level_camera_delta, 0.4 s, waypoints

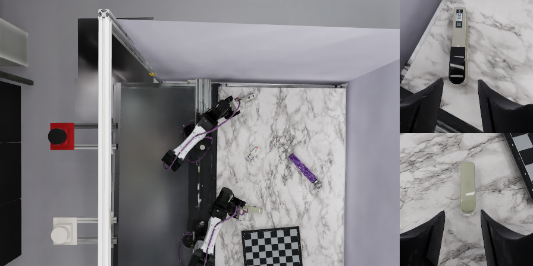R 167 1896 -389, 85 48 -19, -21 -2 -98, 48. L 114 1888 147, 70 62 37, 47 0 -88, 47. Camera 1995, -3 100 0, 100 3 0

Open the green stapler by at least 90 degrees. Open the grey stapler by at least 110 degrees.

R522524488500501501501 L516519515500501500499
